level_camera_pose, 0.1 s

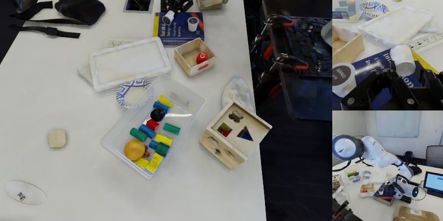R 20 556 787, -48 45 -75, -84 2 54, 38. Camera 647, -1 89 45, 100 1 0
R505639447452545425416502554038

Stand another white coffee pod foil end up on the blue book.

R504643446451544424416500554000
